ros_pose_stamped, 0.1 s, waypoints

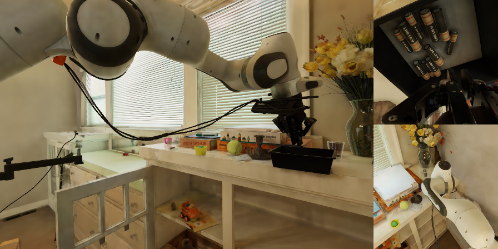R 867 -203 80, 42 -1 -91, 17 98 7, 15. Camera 197 -453 164, 62 78 -3, 78 -62 -2
pose: {position: {x: 0.8667, y: -0.2030, z: 0.0805}, orientation: {x: 0.092, y: 0.972, z: 0.017, w: 0.217}}
gripper: {position: 0.0147}

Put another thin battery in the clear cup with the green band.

pose: {position: {x: 0.8776, y: -0.1994, z: 0.0814}, orientation: {x: 0.086, y: 0.969, z: 0.023, w: 0.229}}
gripper: {position: 0.0150}
